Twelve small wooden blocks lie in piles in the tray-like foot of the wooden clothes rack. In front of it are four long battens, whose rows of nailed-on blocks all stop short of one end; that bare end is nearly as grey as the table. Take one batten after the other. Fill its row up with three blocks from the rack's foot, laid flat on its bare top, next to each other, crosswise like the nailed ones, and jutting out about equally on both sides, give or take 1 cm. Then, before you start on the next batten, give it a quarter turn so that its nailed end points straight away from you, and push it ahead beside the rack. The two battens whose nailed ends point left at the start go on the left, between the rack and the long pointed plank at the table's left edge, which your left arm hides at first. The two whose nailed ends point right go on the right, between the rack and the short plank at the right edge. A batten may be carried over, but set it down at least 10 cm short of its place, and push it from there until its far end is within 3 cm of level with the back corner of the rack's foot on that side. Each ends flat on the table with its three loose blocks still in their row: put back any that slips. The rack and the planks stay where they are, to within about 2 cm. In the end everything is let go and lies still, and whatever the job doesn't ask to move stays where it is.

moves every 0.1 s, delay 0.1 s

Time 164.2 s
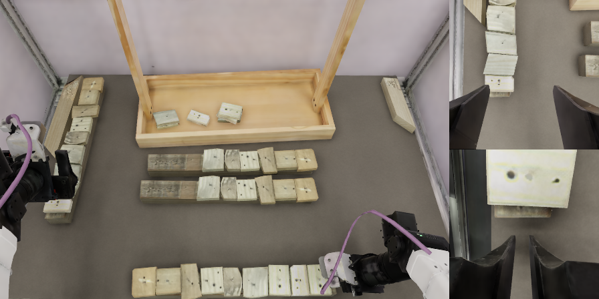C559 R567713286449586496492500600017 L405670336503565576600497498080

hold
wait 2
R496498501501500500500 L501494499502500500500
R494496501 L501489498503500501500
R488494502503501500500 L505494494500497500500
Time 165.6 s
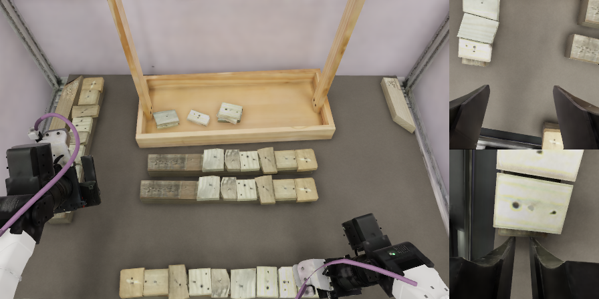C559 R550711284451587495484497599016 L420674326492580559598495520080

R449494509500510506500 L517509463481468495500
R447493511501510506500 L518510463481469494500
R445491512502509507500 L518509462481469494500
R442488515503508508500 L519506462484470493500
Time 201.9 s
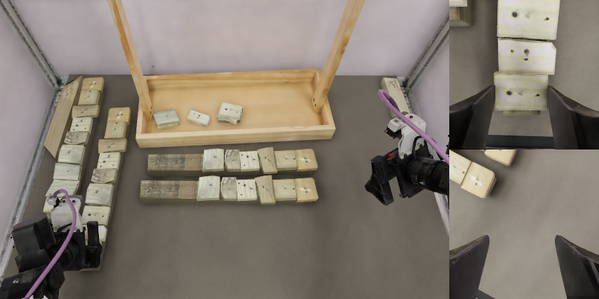C559 R584671336464572559586501551080 L416704307503579562600497498063

L500500499499500500460
L500500499
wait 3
L502499499
L504498498
L505496497
L506495496
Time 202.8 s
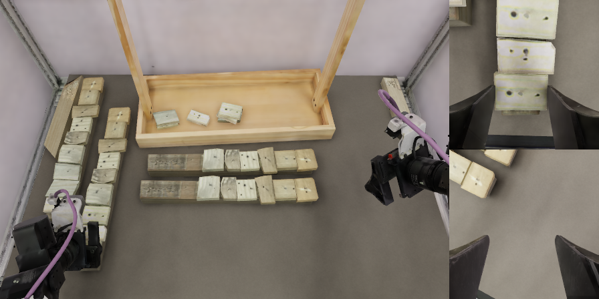C559 R584671336464572559586501551080 L417704306504579561600497497063

L504496497
L501496498
L500496500
L499496500
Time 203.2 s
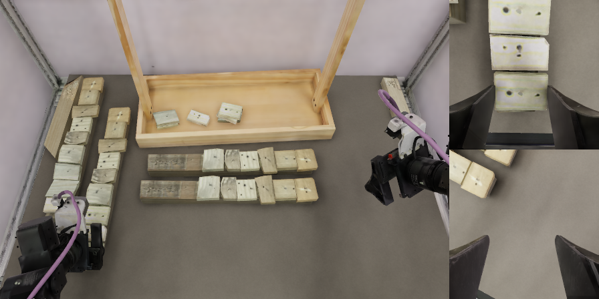C559 R584671336464572559586501551080 L418704306504579561600497496063

L499496500
L499495500
L499496500
L499496501
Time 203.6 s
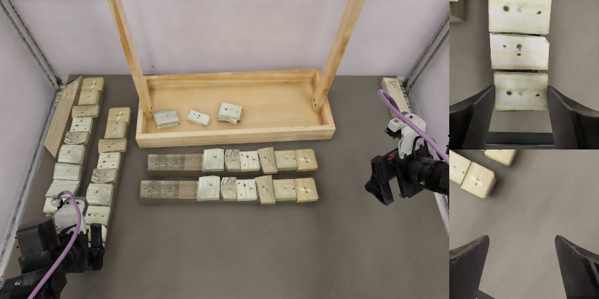C559 R584671336464572559586501551080 L418704305504580560600497497063

L499496502
L500496503
L500496504
L500496504
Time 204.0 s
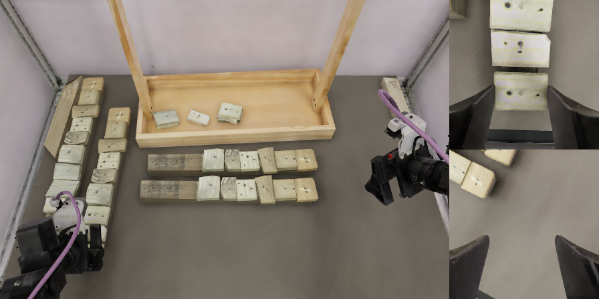C559 R584671336464572559586501551080 L418703305504580560600497499063

L499497503
L499498502
L499499502
L499499502
L499499502
L500499502
L500499502
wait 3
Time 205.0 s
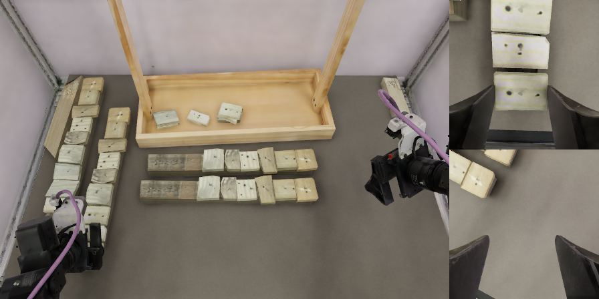C559 R584671336464572559586501551080 L418703305503579561600497499063

hold
hold
hold
hold
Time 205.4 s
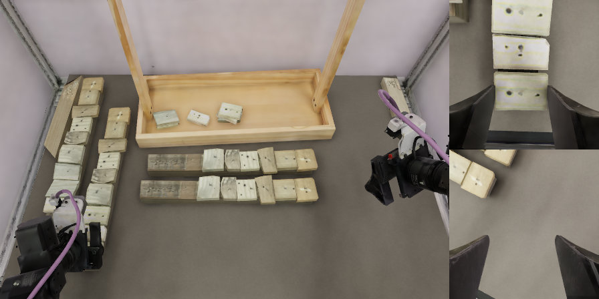C559 R584671336464572559586501551080 L417703306503579561600497499063

L500501500500500500523
L500501500500500500523
L500501499500500500522
hold
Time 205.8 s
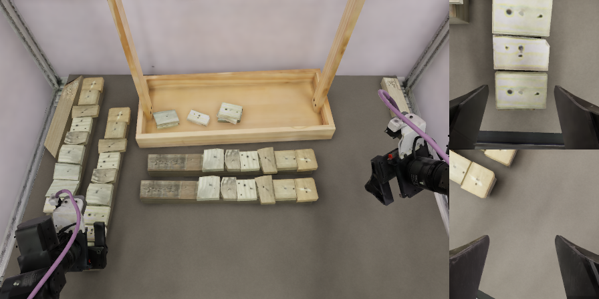C559 R584671336464572559586501551080 L417702306503579561600497499084

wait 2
L501501499
L500497500502500501500
L500492502505500501500
L500485502505500501500
L500482500
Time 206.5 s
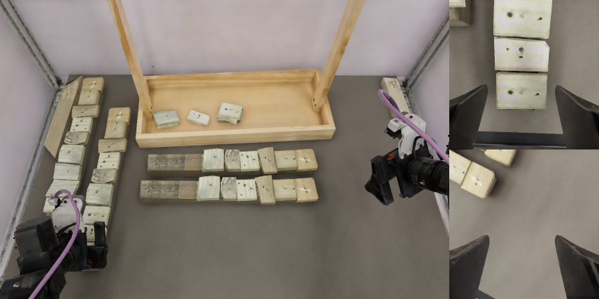C559 R584671336464572559586501551080 L417700307502576565600498498085

L500472492499499500500
L501466485495499499500
L501476468489498499500
L501491454483496498500
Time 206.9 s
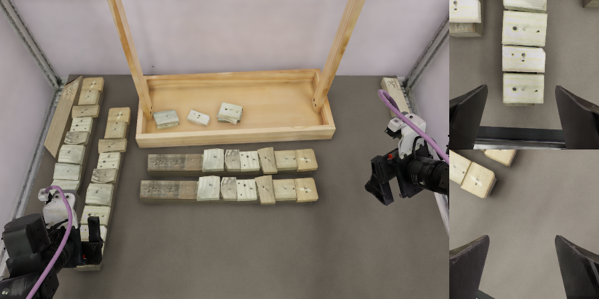C559 R584671336464572559586501551080 L417688307501573568600500499085

L501508449481496498500
L502526451480497497460
L502536458481498498460
L502544468484499498460
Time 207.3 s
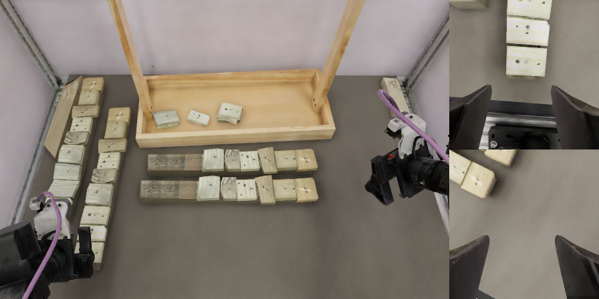C559 R584671336464572559586501551080 L416689297499580560600499503061

L504549475485500497468
L502540481489500498473
L500531489493499499486
L498526494496499500500
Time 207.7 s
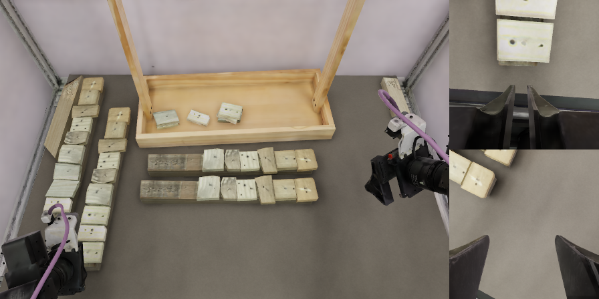C559 R584671336464572559586501551080 L417701291501587550600497504016

L499525496497500500500
L499523496497500500500
L499520496
L499518496
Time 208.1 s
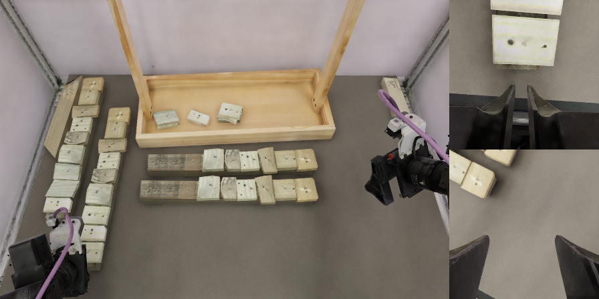C559 R584671336464572559586501551080 L417705291501587549600497503016

L499518495497499500500
L499518495497499500500
L499518495497499500500
L500516494497499500500
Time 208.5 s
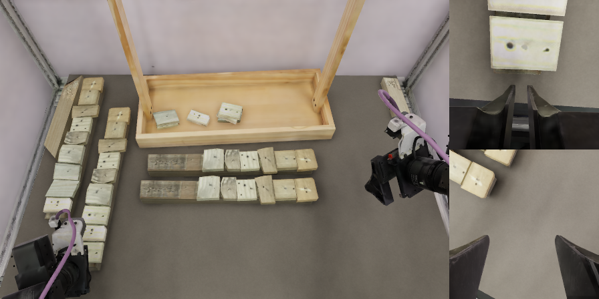C559 R584671336464572559586501551080 L417709291501587549600497503016

L500513494497499500500
L500510494497499499500
L500510494497499499500
L500510493496499499500
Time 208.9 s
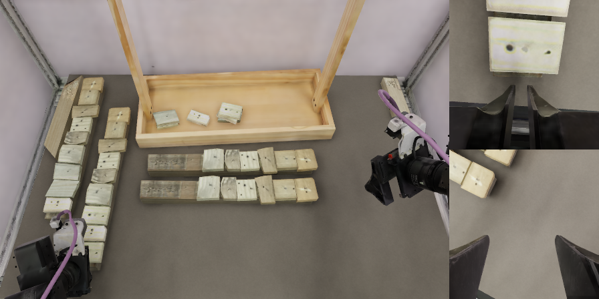C559 R584671336464572559586501551080 L417709292501587550600497503016

L501510493496500499500
L501509493496500499500
L501506495497500500500
L500503497
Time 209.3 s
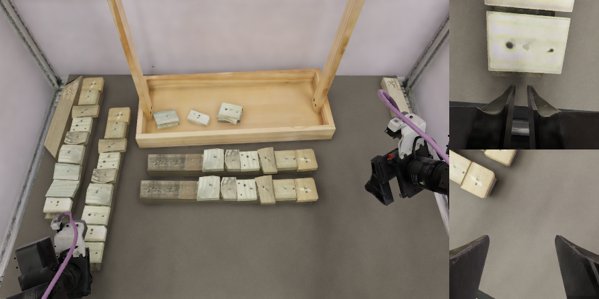C559 R584671336464572559586501551080 L417711291501588548600497504016

L500501498
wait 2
L500497504
L499494509501500501500
L499492517503500501500
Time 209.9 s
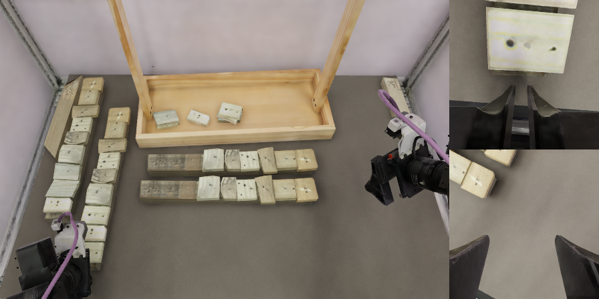C559 R584671336464572559586501551080 L417712290501589546600497504016

L498487526505499501500
L497483536507498501500
L497480542508498501500
L496479548509497501500
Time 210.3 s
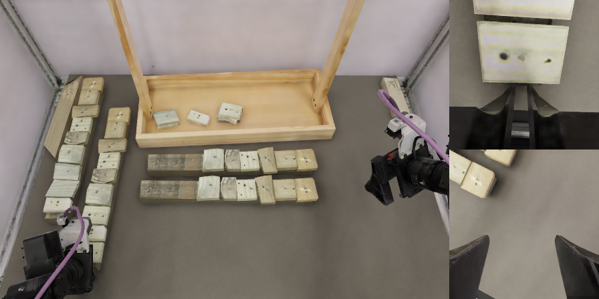C559 R584671336464572559586501551080 L417713294502590543600497502016

L496480551510497501500
L496479556512497502500
L495478561514497502500
L496477563515497502500
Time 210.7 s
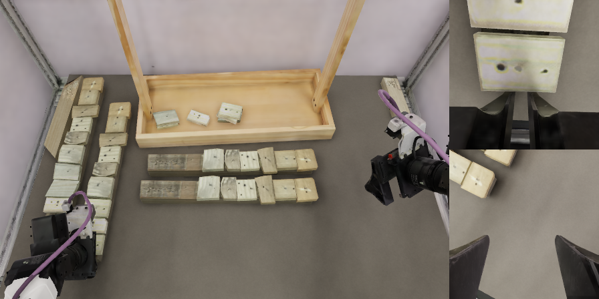C559 R584671336464572559586501551080 L418713299503592539600496502016

L496477563515497501500
L497477562515497501500
L497477562515497501500
L498477561514497501500
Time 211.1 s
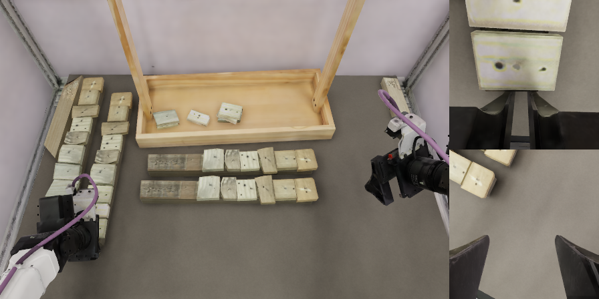C559 R584671336464572559586501551080 L418713310503592539600496502016

L498478560514497501500
L498478551514498501500
L498479547513498501500
L499479542512498501500
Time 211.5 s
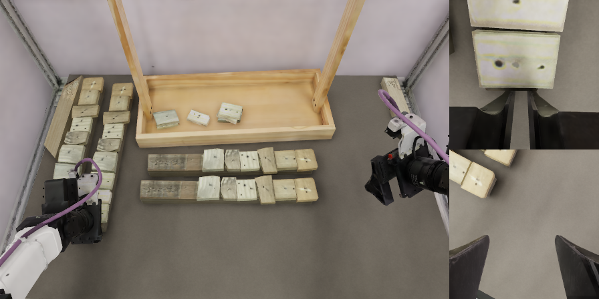C559 R584671336464572559586501551080 L418712318502591541600496503016

L499480538511498501500
L499484530510498500500
L499487523509498500500
L499489518508498500500
